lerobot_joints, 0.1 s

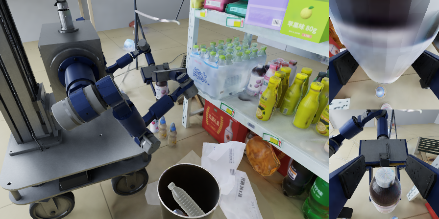R joints -69 109 74 -87 50 80 -61, 405 152 490, 7 94 -34, 100 -7 0, 61. L joints -105 -88 94 -103 -64 101 63, 406 157 367, -2 -86 -51, -100 2 1, 71. Camera 6 -865 998, 31 76 -56, 93 -38 0
{"right_j1.pos": -68.9, "right_j2.pos": 109.4, "right_j3.pos": 74.4, "right_j4.pos": -86.8, "right_j5.pos": 50.4, "right_j6.pos": 79.7, "right_j7.pos": -61.4, "right_grip.pos": 71, "left_j1.pos": -105.0, "left_j2.pos": -88.1, "left_j3.pos": 94.2, "left_j4.pos": -103.4, "left_j5.pos": -64.2, "left_j6.pos": 101.2, "left_j7.pos": 63.0, "left_grip.pos": 82}

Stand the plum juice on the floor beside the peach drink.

{"right_j1.pos": -69.0, "right_j2.pos": 109.2, "right_j3.pos": 74.2, "right_j4.pos": -87.0, "right_j5.pos": 50.4, "right_j6.pos": 79.5, "right_j7.pos": -61.7, "right_grip.pos": 72, "left_j1.pos": -105.3, "left_j2.pos": -88.2, "left_j3.pos": 93.9, "left_j4.pos": -103.5, "left_j5.pos": -64.7, "left_j6.pos": 101.0, "left_j7.pos": 63.0, "left_grip.pos": 34}
